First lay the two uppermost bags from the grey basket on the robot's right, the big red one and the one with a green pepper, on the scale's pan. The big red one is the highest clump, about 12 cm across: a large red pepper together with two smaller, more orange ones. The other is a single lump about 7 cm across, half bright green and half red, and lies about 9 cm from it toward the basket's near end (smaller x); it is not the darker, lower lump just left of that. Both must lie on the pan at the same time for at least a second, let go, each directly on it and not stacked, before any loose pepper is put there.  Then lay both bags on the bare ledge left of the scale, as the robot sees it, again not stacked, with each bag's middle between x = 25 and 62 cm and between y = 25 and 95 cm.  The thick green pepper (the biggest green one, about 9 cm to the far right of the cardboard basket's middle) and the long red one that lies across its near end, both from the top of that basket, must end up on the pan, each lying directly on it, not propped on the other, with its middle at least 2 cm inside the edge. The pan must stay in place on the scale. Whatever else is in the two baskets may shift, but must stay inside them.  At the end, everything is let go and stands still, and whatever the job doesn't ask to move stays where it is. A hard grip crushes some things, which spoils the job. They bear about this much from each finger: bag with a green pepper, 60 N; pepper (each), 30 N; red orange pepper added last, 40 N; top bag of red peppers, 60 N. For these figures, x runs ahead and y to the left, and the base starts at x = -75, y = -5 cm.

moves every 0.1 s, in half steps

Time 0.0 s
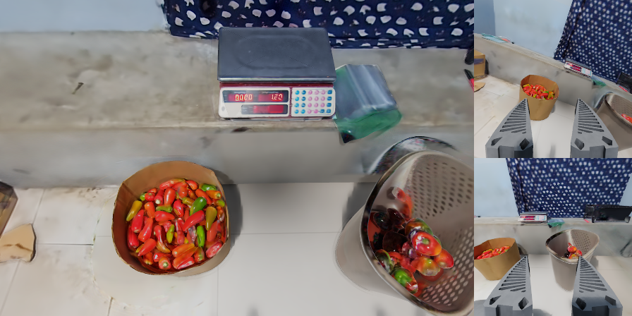C562 R601642207494539592600501506119e590590045 L472643200495537593593469517119e496592041 E500536

B505500501 E499501
B510500503
B515501504
B519501504
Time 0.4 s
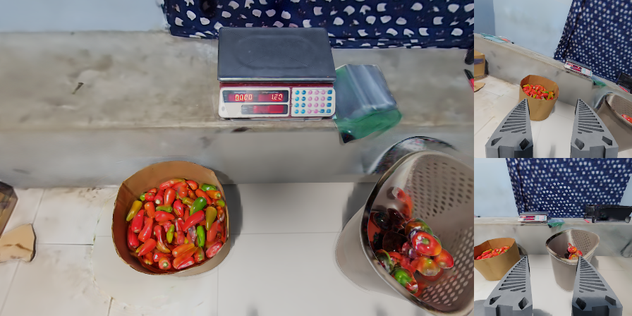C562 R601642209494539592600501507119e590590046 L472643202495537593593469518120e496592042 E500536

B521501505
B522501505
B522502506
B522502506
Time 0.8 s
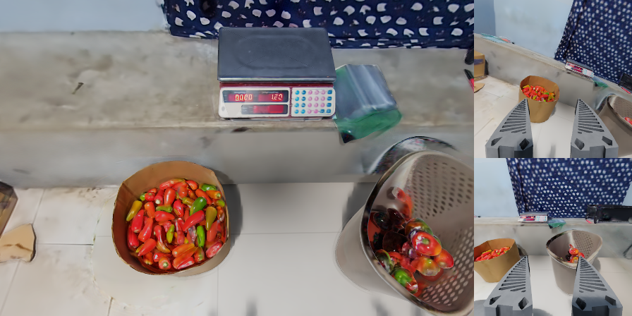C562 R600642214493539592600501508119e591590051 L471643206494537593593469518120e497592046 E500536

B522502506
B522503505
B522503505
B522503505
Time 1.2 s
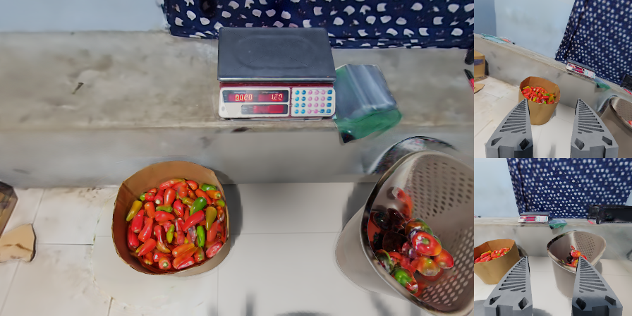C562 R598642220492539592600501509119e591590057 L470643210493537593593469519120e497592051 E500536

B522503506
B522503506
B522503506
B522503506
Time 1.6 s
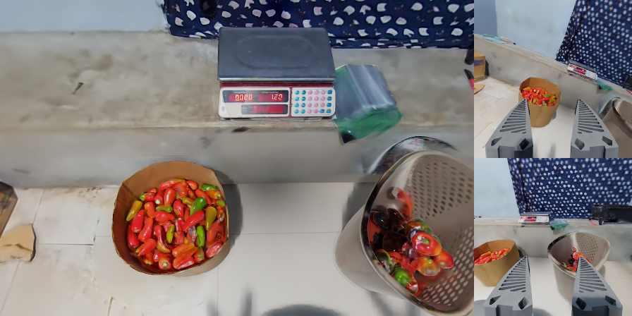C562 R597642226491539592600501510119e591590063 L468643214492537593593469521119e498592056 E500536

B522503505
B522503505
B522503506
B522503506
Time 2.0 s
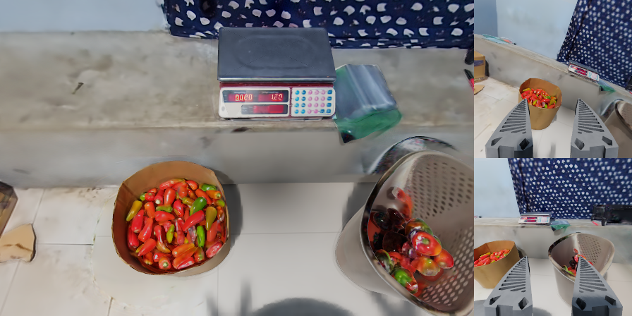C562 R595642231490539592599501511119e591590068 L467643219491537593593469522119e498592060 E500536

B522503506
B522503505
B522503505
B523503505
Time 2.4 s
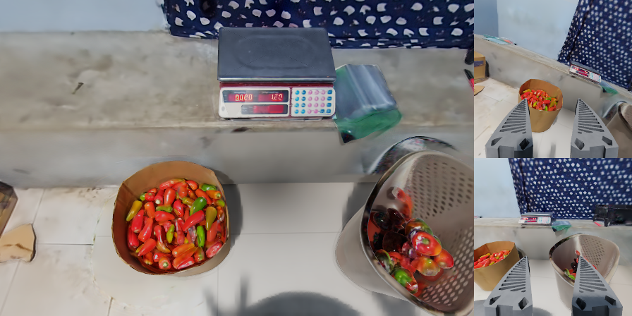C562 R593642237489539592599501512119e592590074 L465643223490537592592469523119e498592065 E500536

B523503506
B523504506
B522504506
B522504506
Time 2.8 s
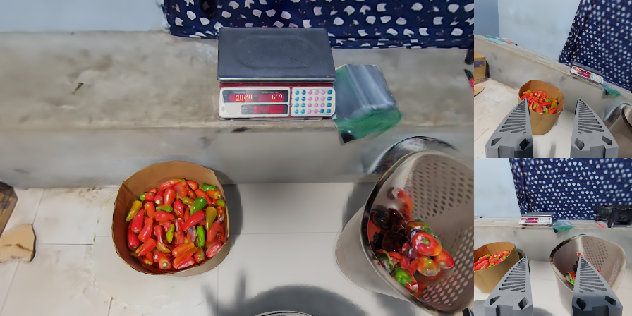C562 R591642243488539591599501513119e592590080 L464643227489537592592469524119e498592069 E500536

B522503505
B522503505
B522503505
B522503505
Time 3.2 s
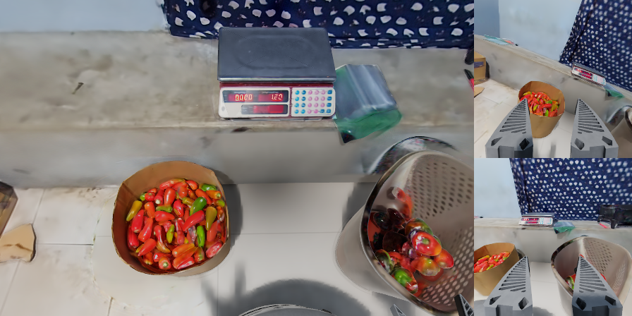C562 R590642248487539591599501514119e591590085 L462643231488537592592469524119e498592074 E500536

B522503506
B522503506
B522503506
B522503506
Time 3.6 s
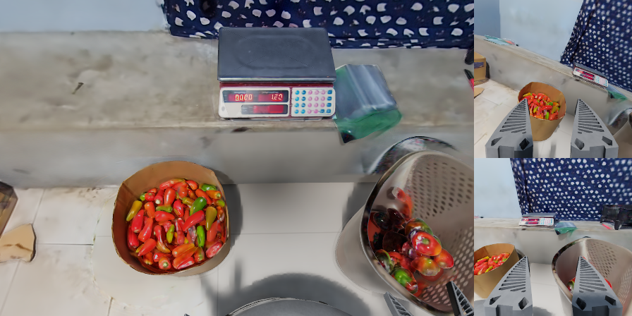C562 R588642254486539591599501515119e591590091 L460643235487537592591469526119e498592078 E500536

B522503506
B522503505
B523503505
B523503506
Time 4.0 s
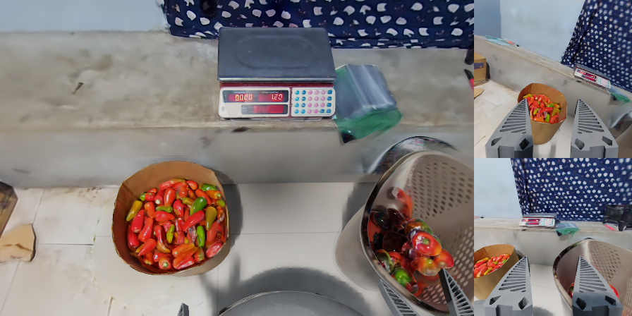C562 R586642259485539591599501516119e591590096 L459643240486537592591469527119e498592083 E500536

B523503506
B523503506
B522503505
B522503505
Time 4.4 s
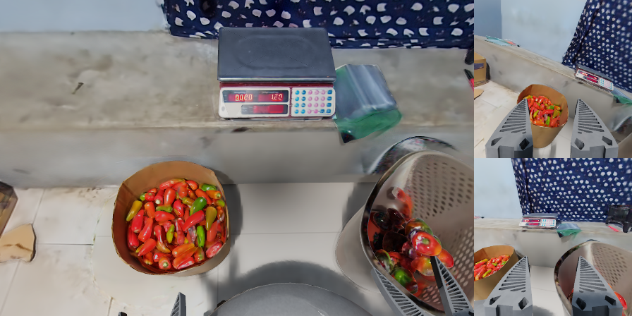C562 R584642265484539591598501517119e591590102 L457643244485537592591469528119e498592088 E500536

B522503505
B522503506
B522503506
B522503506
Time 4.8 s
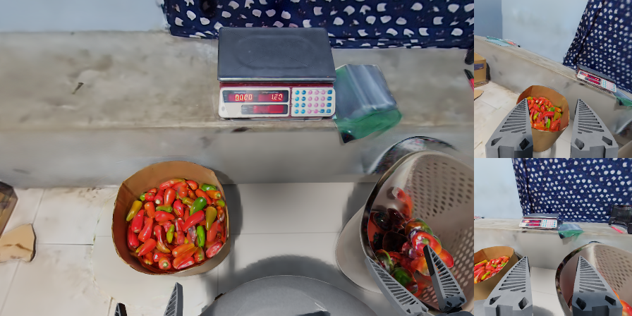C562 R582642270483539591598501518119e591590107 L455643248484537592591469529119e498592092 E500536

B522503506
B522503505
B522503505
B522503505
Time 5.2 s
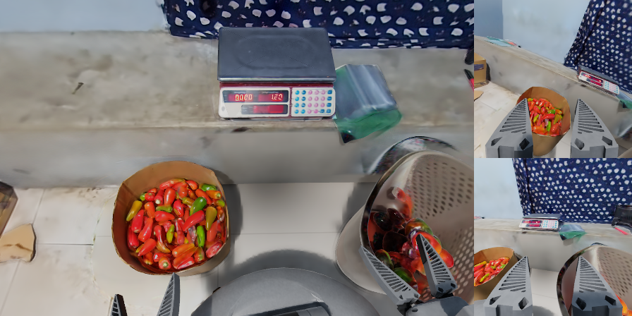C562 R579642276482539590598501519119e590590113 L453643252483537591590469530119e498592097 E500536

B523503506
B523503506
B523503505
B523503506
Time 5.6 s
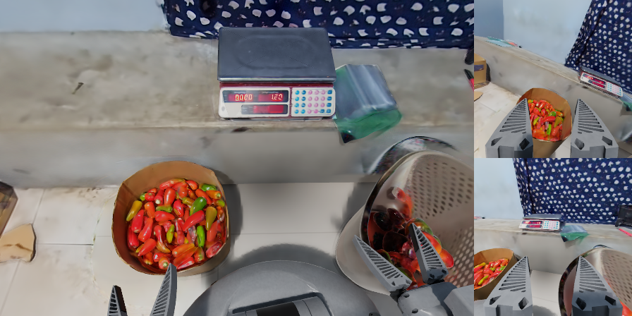C562 R578642280481539590598501520119e590590118 L451643256482537591590469530119e497592101 E500536

B522503506
B517503504
B512502502
B507502501
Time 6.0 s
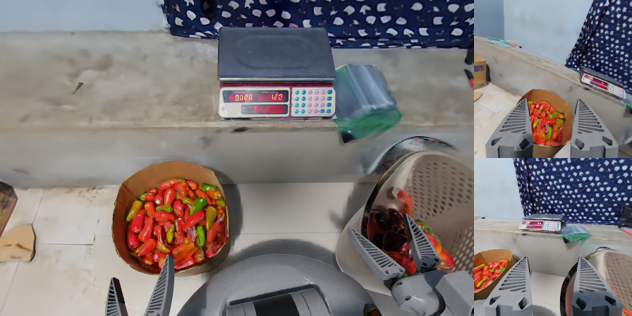C562 R576642285480539590598501521119e589590123 L450643260481537591590469531119e497592105 E500536

hold
hold
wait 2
R526512493496496491493
R552526486491492482493
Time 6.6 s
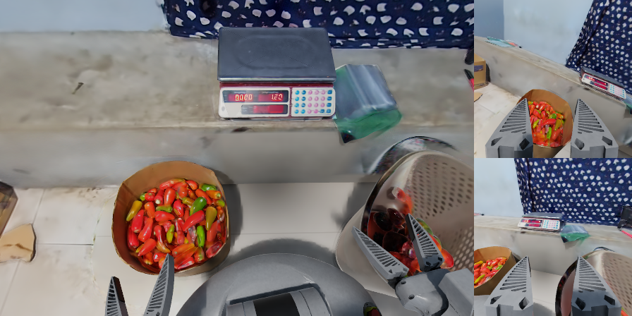C562 R580644285480541589597496523114e591590124 L449643260481537591590469531119e497592105 E500536

R546526483491492484500
R547528481491492486496
R555532478489492484496
R549532481491492486500
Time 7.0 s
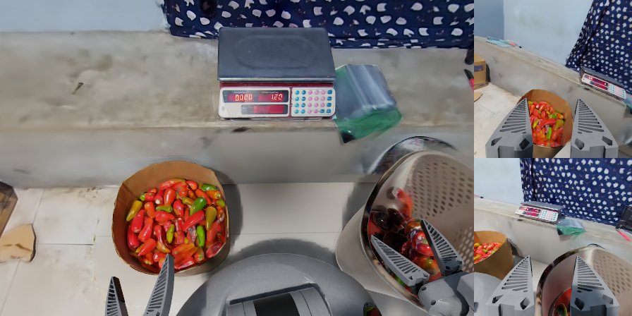C562 R591649282481549585595486529108e596591124 L449643260481537591590469531119e497592105 E500536

R547532481490494488500
R555532478491494486500
R549530479490494488500e535488501
R549528481490496488494e536488501
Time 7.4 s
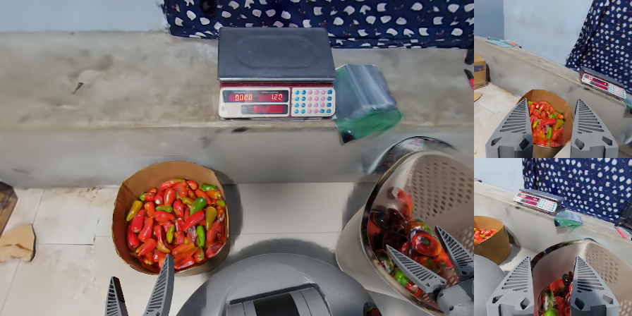C562 R602655279483556581592479533107e602590125 L449643260481537591590469531119e497592105 E500536

R553532478491496486494
R547530479492496488500
R549528481492496488500
R557528481491494486500
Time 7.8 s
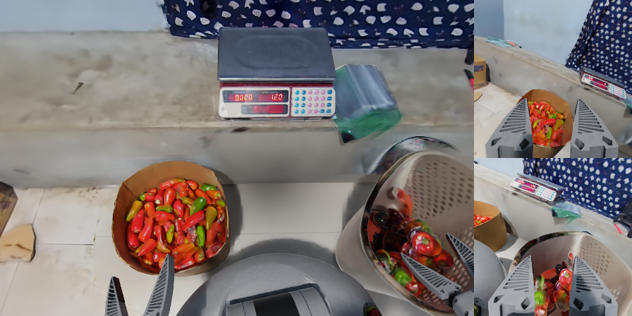C562 R612661275486562577589473537102e607589125 L449643260481537591590469531119e497592105 E500536

R551526481492496488500
R551528481492498488500
R552526482492496488500
R546522483494496491500
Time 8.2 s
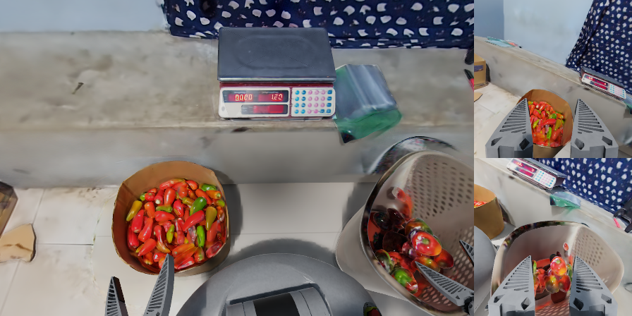C562 R622666272490567574586469540102e611588126 L449643260481537591590469531119e497592105 E500536

R529514489497498493500
R522510490497498493500
R524510490497498493500
R522508492497498493500
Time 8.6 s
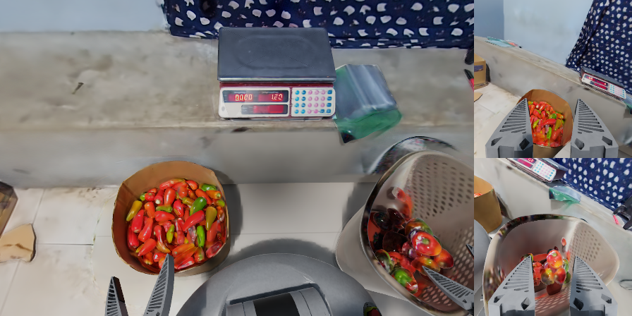C562 R628670269492569572585467541102e612587127 L449643260481537591590469531119e497592105 E500536

R518506493
R515506495496498497500
R513504494
R511506496498500498500
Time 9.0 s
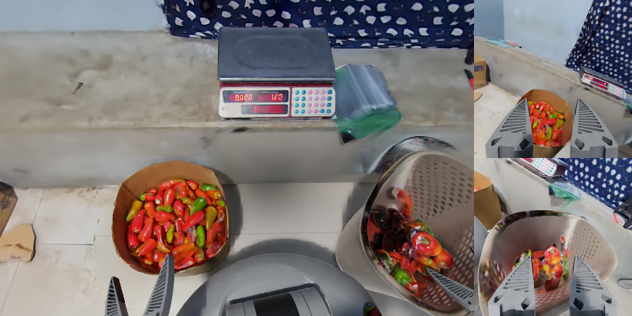C562 R631671269493570571584466542102e614587127 L449643260481537591590469531119e497592105 E500536

R509504496498500498500
R509504496
R511504496499498496500
R507500497
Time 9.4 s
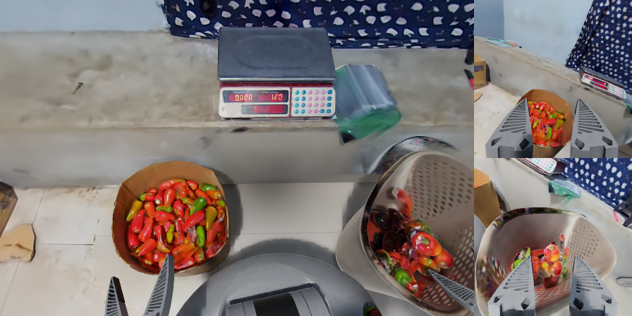C562 R633672268494571570583465543102e614587127 L449643260481537591590469531119e497592105 E500536

hold
hold
hold
hold
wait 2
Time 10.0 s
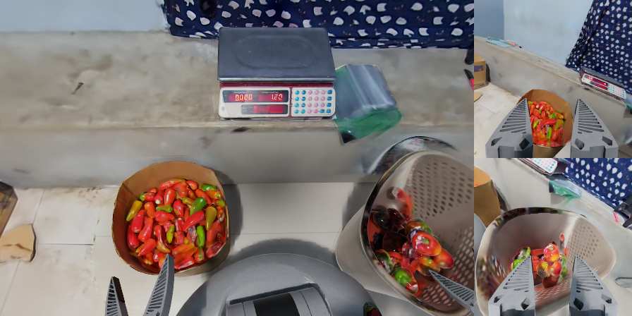C562 R633672268494571570583464543102e615587128 L449643260481537591590469531119e497592105 E500536

hold
R499524518
R497548534
R498538530500502502500
R500538533
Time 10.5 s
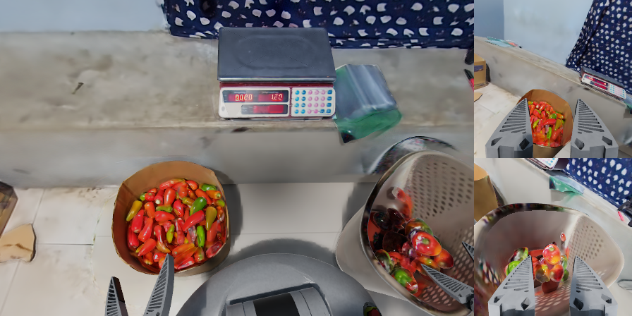C562 R632679273494571570583464543102e617593132 L449643260481537591590469531119e497592105 E500536

R497554538500504500500
R498540530
R498532532
R497542536
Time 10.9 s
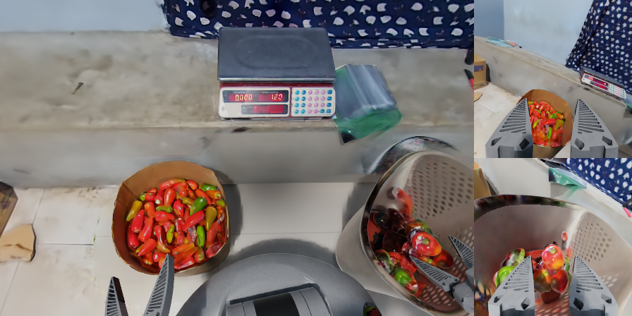C562 R632686278495571570583464542102e619599136 L449643260481537591590469531119e497592105 E500536

R499538536
R500528533
R498516520500502500494
R498506508500502500494
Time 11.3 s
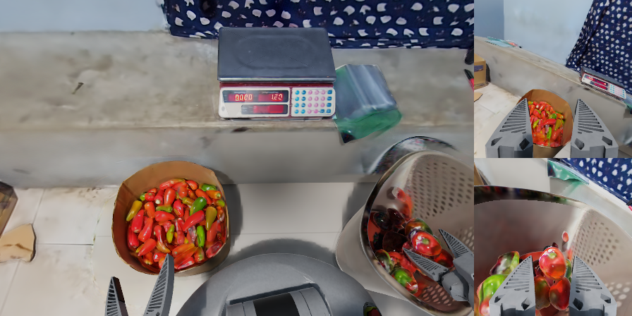C562 R632692284495571570583464542098e620605142 L449643260481537591590469531119e497592105 E500536

R500504502500500500488
R498504500500500500488
R498502502500500502488
R496502501500500502488
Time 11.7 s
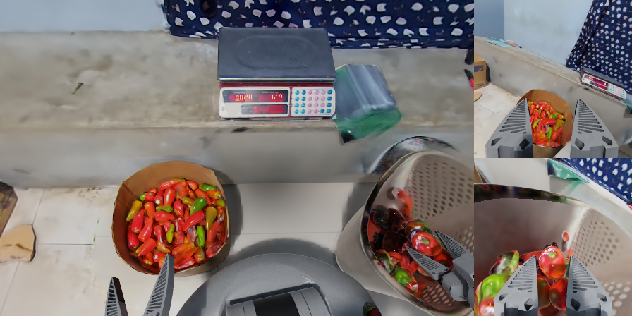C562 R632692284495571570583464542078e620605142 L449643260481537591590469531119e497592105 E500536

R498500502500500502488
R498500500500500500488
R500500500500500500488
R500500500500500500488
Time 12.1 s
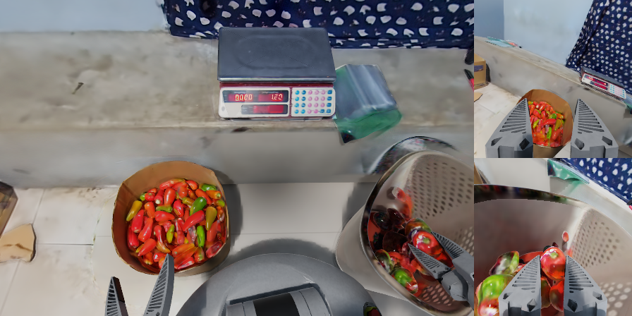C562 R632692284495571570583464542060e620605142 L449643260481537591590469531119e497592105 E500536

R500500500500500500488
R500500500500500500488
R500500500500500500494
R500500500500500500494
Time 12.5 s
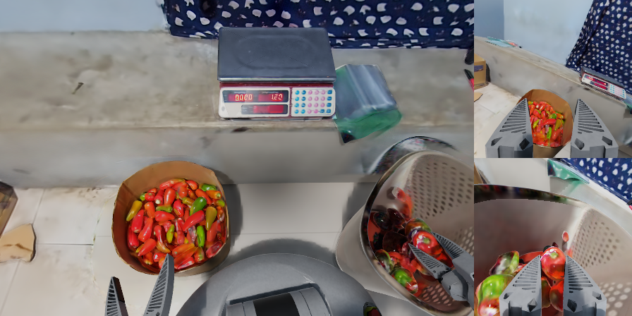C562 R632692284495571570583464542058e620605142 L449643260481537591590469531119e497592105 E500536

R500470500500500500494
R500442500500500500504
R501430496
R499432494
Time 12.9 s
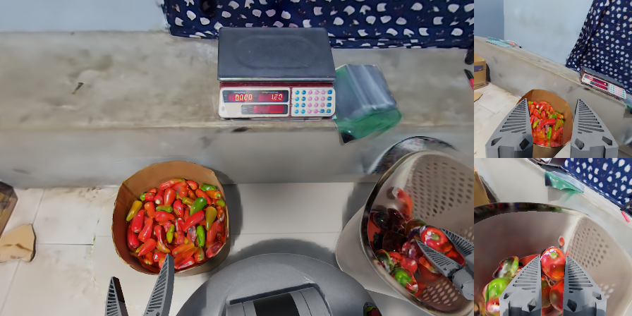C562 R632681284495571571583464542058e621603140 L449643260481537591590469531119e497592105 E500536

R499462494
R499490494
R501500494
hold
